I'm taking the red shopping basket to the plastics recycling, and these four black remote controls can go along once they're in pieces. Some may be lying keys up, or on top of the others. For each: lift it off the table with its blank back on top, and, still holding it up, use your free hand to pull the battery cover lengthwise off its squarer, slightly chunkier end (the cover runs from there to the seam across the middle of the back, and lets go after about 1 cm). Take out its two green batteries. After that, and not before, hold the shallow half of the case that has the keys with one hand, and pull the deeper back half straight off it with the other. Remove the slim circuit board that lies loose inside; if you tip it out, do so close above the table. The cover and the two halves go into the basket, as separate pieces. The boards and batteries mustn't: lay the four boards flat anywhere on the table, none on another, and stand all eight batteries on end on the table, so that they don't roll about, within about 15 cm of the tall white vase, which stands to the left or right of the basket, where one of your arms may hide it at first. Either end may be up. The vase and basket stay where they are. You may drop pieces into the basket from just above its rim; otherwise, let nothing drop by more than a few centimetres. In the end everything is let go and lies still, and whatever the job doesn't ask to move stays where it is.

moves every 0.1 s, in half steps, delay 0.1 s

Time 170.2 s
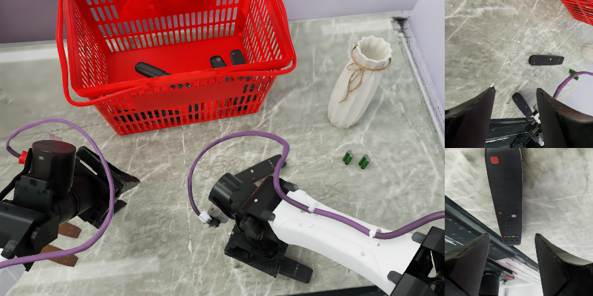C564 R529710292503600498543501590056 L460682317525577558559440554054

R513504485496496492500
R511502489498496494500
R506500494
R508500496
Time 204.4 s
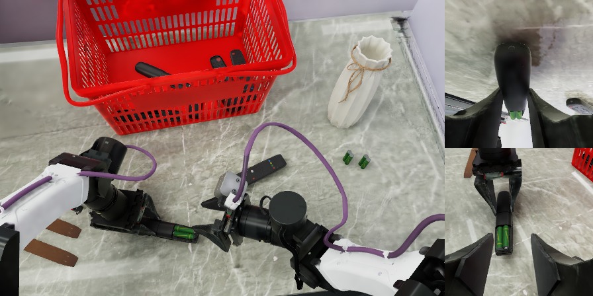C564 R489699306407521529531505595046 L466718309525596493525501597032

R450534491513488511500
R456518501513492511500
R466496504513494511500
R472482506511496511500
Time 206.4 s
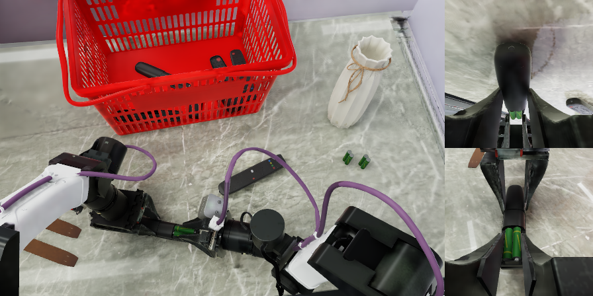C564 R481709305404515525525501597022 L466718309525597493525501597032

R500504502
R502506502
R502506500
R502506500
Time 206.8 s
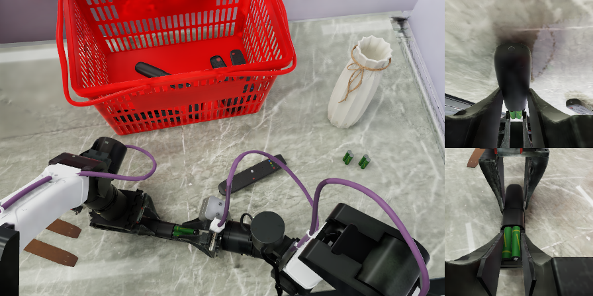C564 R481710305404513525525500597022 L466718309525597493525501597032

R502506500
R504506500
R504506500
R504506500
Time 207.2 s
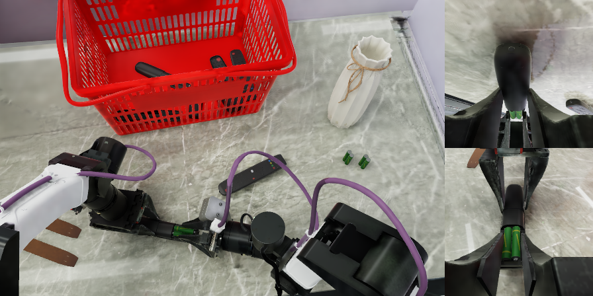C564 R481710305404512525525500597022 L466718309525597493525501597032

R504506500
R504506500
R502506500
R502506500
R504506500
R502504500
R502504500
R502504500
R502504500
R502504498
R502504498
R502504498
R502504498
R502504498
R502504498
R502504500
R502504498
R502504498
hold
R502502500500500498478
R502502498500500498478
R500502498500500500481
R500502498500500500481
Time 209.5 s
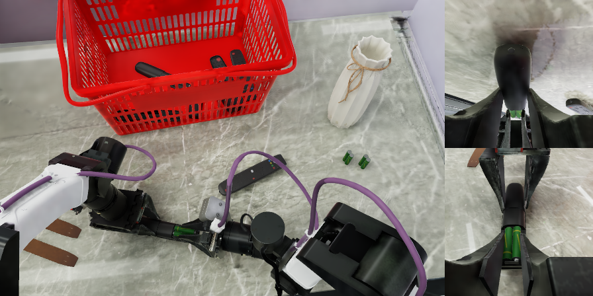C564 R481710305404513525525500597020 L466718309525597493525501597032

R502502500500500500481
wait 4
R498490500 L500502500
R498476500 L500506500
R496464502 L500508500
R494452502 L500510500
R492442504 L500512500
R490432505 L496516502
R488436507506500506490 L494518502
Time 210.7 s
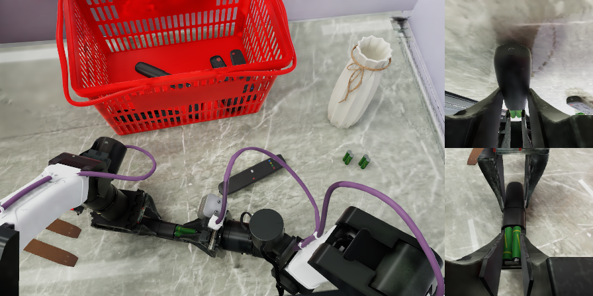C564 R482709305405518525526503597019 L467717309527596492525501597032

R485440509508500508490 L490520503502498506490
R483442509509500513490 L488520503504498508490
R483444509511498513490 L486522503504498508490
R481444509511498513490 L486522503504498508490
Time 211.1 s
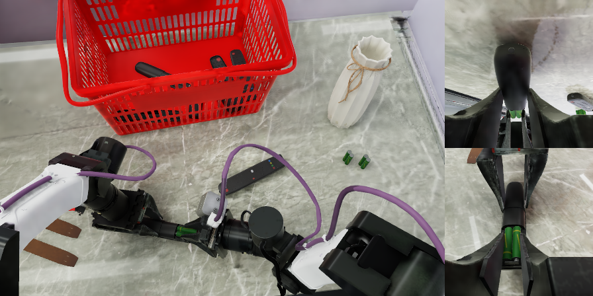C564 R482708305405520525526504596019 L468717308529595492525501597032

R481444509511498513490 L486522503504500508490
R481444509511498513490 L486522503503498510490
R481446509511498515490 L486518503501498510490
R483448509511498515490 L486518503501498510490
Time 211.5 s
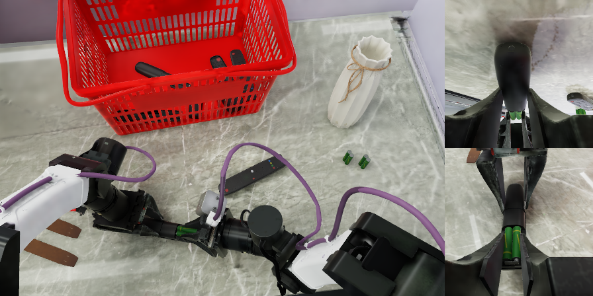C564 R482708305406521525527504596019 L468717309530595492525500597032

R483450509513498515490 L486516503501500510490
R483450509513498515490 L486516501501500510490
R483448509513498515490 L486518501501500510490
R483446509511498515490 L486518503501500510490
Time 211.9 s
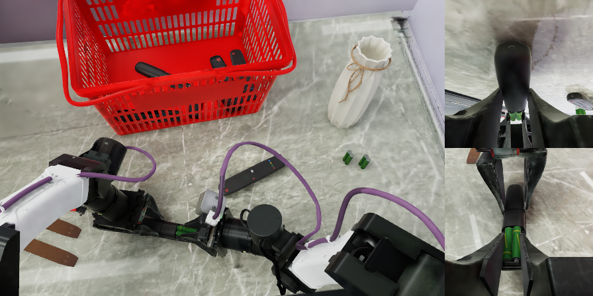C564 R481705305405519526527503596019 L468717309530595493525500597032

R494478500 L490516499500500508490
R511544487489500487490 L492510494
R517576483481500477490 L496506492
R517578485479500477490 L499504490
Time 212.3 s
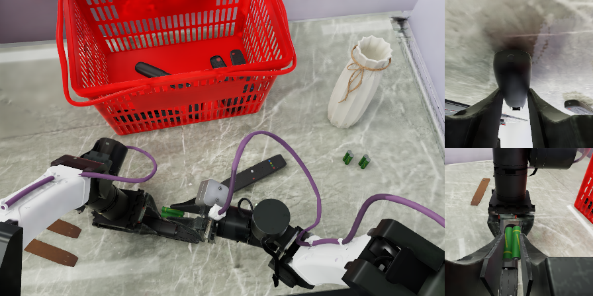C564 R477688308403501526526495596019 L466719310526596495525498597032

R517580485479502477490 L499502490
R517584487479502475490 L499502490
R517590487477502475490 L499502490
R519590489478502473490 L499502490
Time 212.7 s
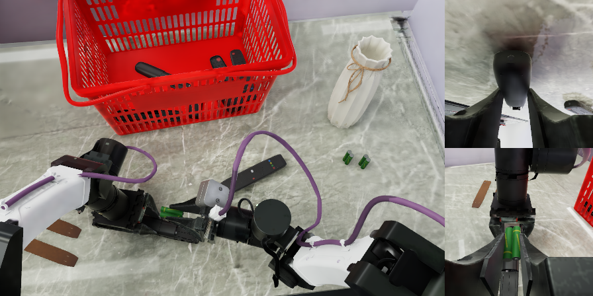C564 R477687308403500525525494597019 L466720310526596495525498597032

R519590489478502473490 L499502490
R519592489478502473490 L501502490
R517586489479502475490 L501502490
R517578489481502479490 L501502490
R515570489485502481490 L498500492
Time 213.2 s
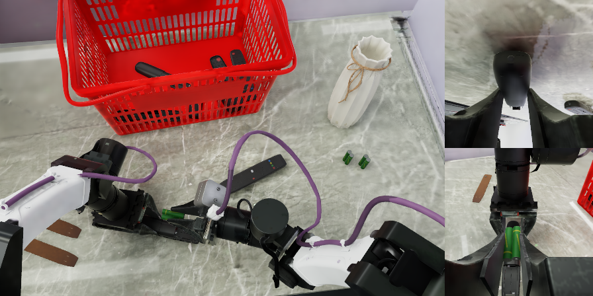C564 R478691307403505525525497597019 L466720310526596495525498597032

R513560491487500485490 L498500492
R508542494491500489490 L500500494
R504516498 L500500496
L500500496
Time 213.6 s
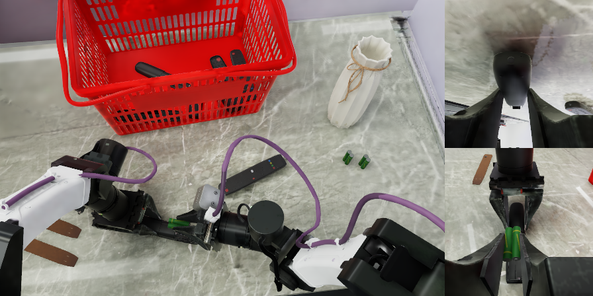C564 R479699306404514525525501597019 L466720310526596495525499597032

R500492502
R500492502
R500492502
R500492502
R500492502
R500492502
R500492502
R500492502
R500492502
R500492504
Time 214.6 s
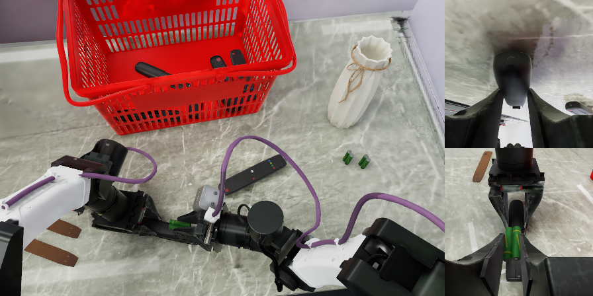C564 R480699305404515525525501597018 L466720310526596494525500597032

R500494502
R500494502
R500496502
hold
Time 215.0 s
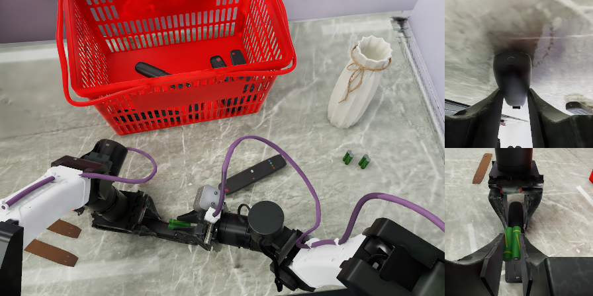C564 R479699306404514525525501597018 L466720309526596494525500597032

hold
R512474497502500500505
R526452496
R562448508509508481500
R593456526516514459500
R612498539522518433500 L500500500502500504490
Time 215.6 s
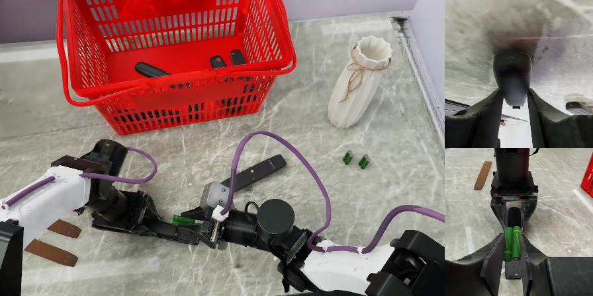C564 R485687307405512528528495596019 L466720309526596494525500597032

R622546545521518415500 L500498500503498510490
R623578549516514401500 L500498500505498514490
R629584554514510397500 L500498502505498520490
R633568550512500397500 L498498502507498524490
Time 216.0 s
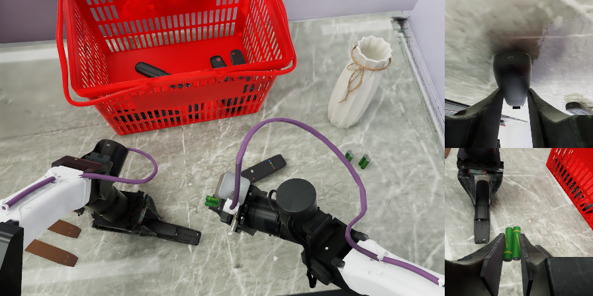C564 R499688314415535539533477592019 L466720309525597494524500597032

R636554546510492396500 L498498504508500529490
R636546542506482398500 L496498506508498529490
R638546538500476398500 L494498506510498529490
R640556534488468399500 L494498506510498529490
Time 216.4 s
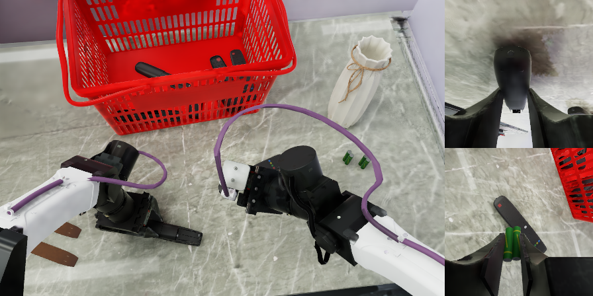C564 R516691324437563545521457588019 L467720309516599495524501597032

R643560528478462401500 L494498506510498529490
R641552524471452406500 L494498506507498522490
R639544520465446412500 L494498506505498516490
R635540516457440419500 L494500506503498512490
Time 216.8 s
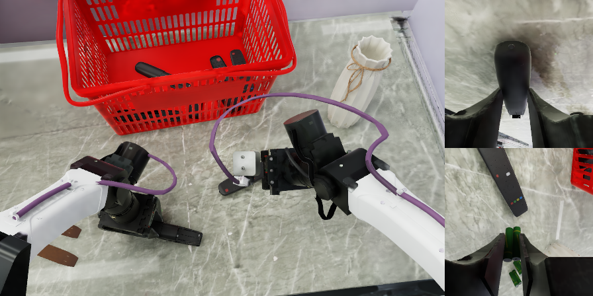C564 R535696334464586536492458591019 L467720309507600498524500597032

R634538512450436425500 L494500506503498510490
R624552511448438435500 L494500506503498510490
R616566511447442445500 L494500506504500508490
R586578505454454461500 L494500506504500508490
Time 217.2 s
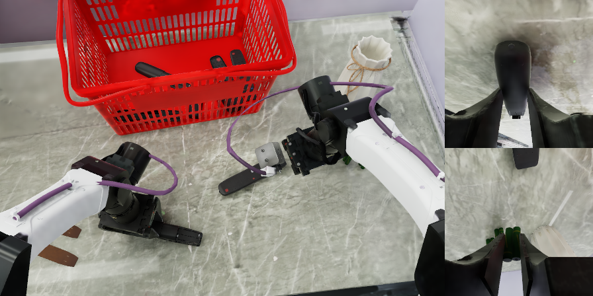C564 R553701343488598517462479590019 L467720309506600498524500597032

R558584503465466474500 L494500506504500508490
R534568500475476484500 L494500506504500508490
R520552499483484491500 L494500506504500508490
R512532499486488495500 L494500506504500508490
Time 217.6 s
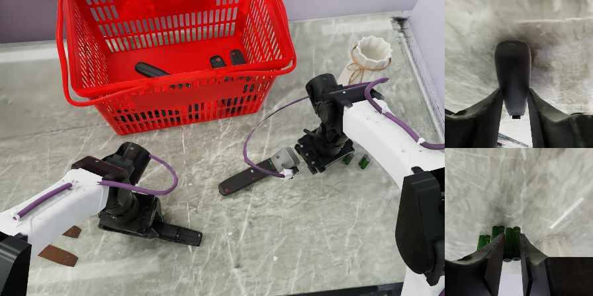C564 R562713347498600504450496586019 L467720309506600498524500597032

R506518496490490495500 L494500506504500508490
R506508492490492497500 L494500506504500508490
R507506490490494495500 L494498506504500508490
R507506488488494497500 L494500506504500508490
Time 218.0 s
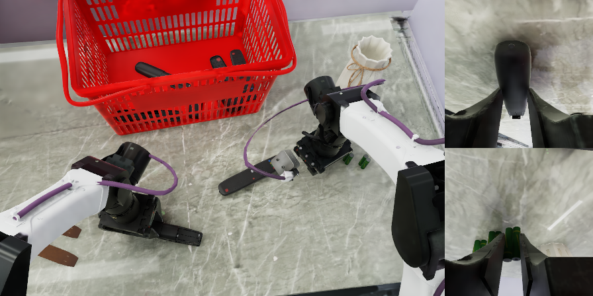C564 R562715348499600504448496585019 L467720309506600498524500597032

R507506486488496495500 L494500506504500508490
R507508488488496497500 L494500506504500508490
R507508482490498497500 L494500506504500508490
R505506482490498497500 L494500506504500508490
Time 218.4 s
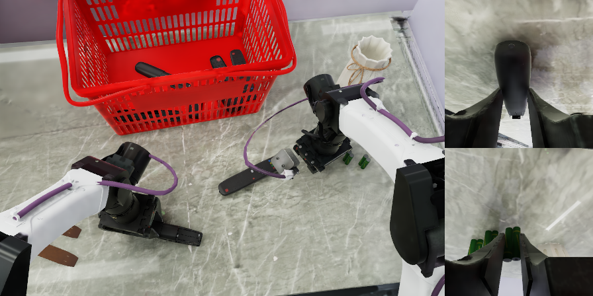C564 R562716349499600503446497584019 L467720309506600498524500597032

R505502486494500498500 L494500506504500508490
R503500490 L494500506504500508490
R500500496 L494500506504500508490
L494500506504500508490
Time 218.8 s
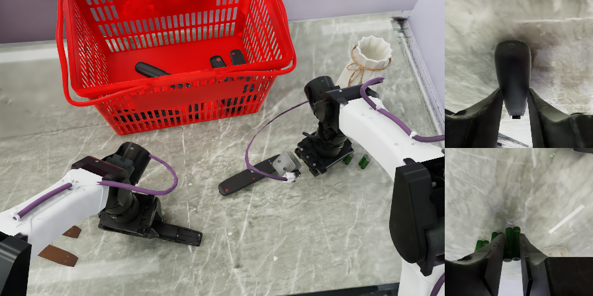C564 R563716347500600499446501584019 L467720309506600498524500597032

L494500506504500508490
L494500506504500508490
R498504502 L494500506504500508490
R498508502 L494500506504500508490
R500514502 L494500506504500508490
R500518502 L494500506504500508490
R500518504 L494500506504500508490
R500520502 L494500506504500508490
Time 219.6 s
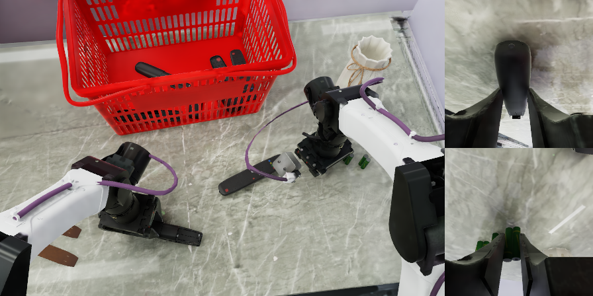C564 R563716347500600499446501584019 L467720309506600498524500597032

R500516502 L494500506504500508490
R500514500 L494500506504500508490
R500514498 L494500506504500508490
R500514498 L494500506504500508490
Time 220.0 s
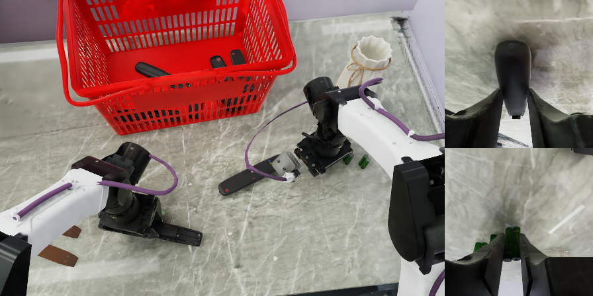C564 R563717347500600499446501584019 L467720309506600498524500597032

R500514498 L494500506504500508490
R500514496 L494500506504500508490
R500512496 L494500506504500508490
R500508498 L494500506504500508490
L494500506504500508490
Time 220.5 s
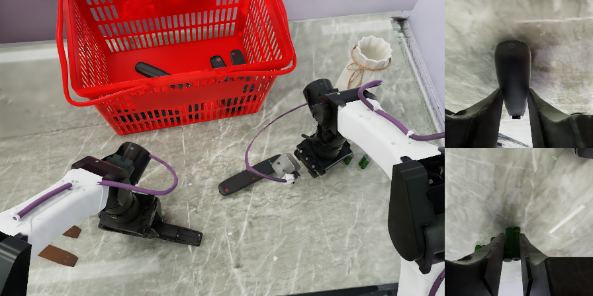C564 R563718347500600499446501584019 L467720309506600498524500597032

L494500506504500508490
L494500506504500508490
L494500506504500508490
L494500506504500508490
L494500506504500508490
L494500506504500508490
L494498506504500508490
L494500506504500508490
L494500506504500508490
L494500506504500508490
L494500506504500508490
L494500506504500508490
L494500506504500508490
L494500506504500508490
R500502498500500500536 L494500506504500508523
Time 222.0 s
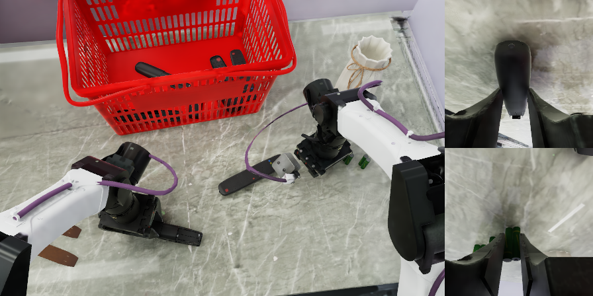C564 R563718347501600500446500584019 L467720309506600498524500597032

R500502498500500500536 L494500506504500508523
R500500500500500500529 L494500506504500508522
R498490508 L500494508506500504500
R497486510 L505490512506498500500
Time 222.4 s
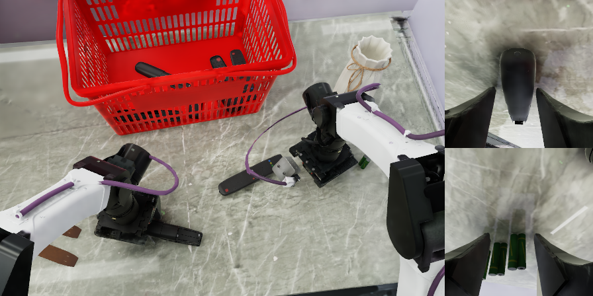C564 R563721346501600497446503584054 L465721308502600497524502597054

R497486510 L507490512506498498500
R497486510 L507490512506498498500
R497486510 L509486511
R497486510 L511484511
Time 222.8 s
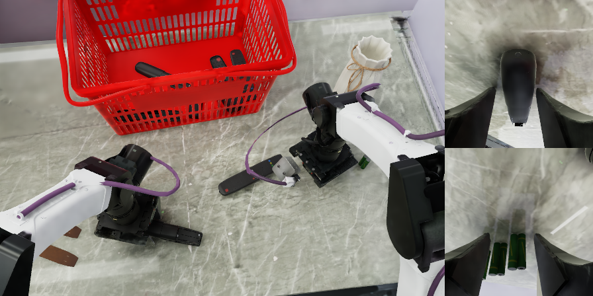C564 R563721346501600497446503584054 L465721308500600498524502597054

R486478503 L512482509
R474468494 L511478511
R477446485 L511478513
R477422477 L509478515506500498500
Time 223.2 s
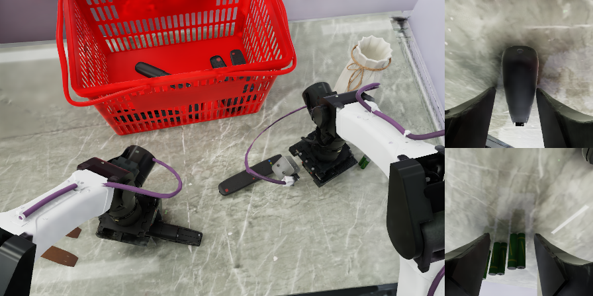C564 R563720346501600498447502585054 L466721307500600497524503597054

R468390458508504508500 L509482515506500498500
R459372443511512513500 L507482512
R428398432520526527500 L507484512
R403436420526538540500 L505484512504500496500
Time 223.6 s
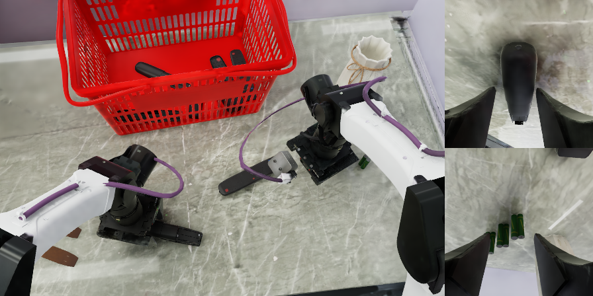C564 R558705343497600506449494586054 L466720308500600498524503597054

R387484415523546553500 L505486512504500496500
R376504431522550561500 L504488508
R366500454522552573500 L502492504
R360492464521550579500
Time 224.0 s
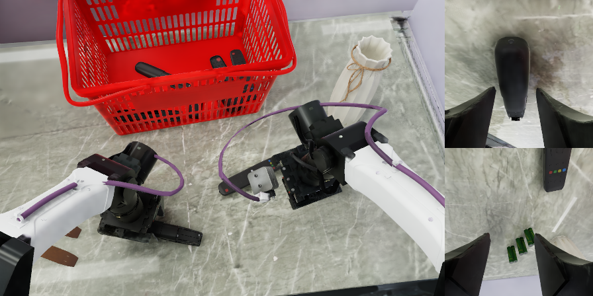C564 R544701328480596517469477592054 L467719309500600499524500597054

R356484465517546587500
R354480463511540591500
R350476463502534594500
R348472463496528598500
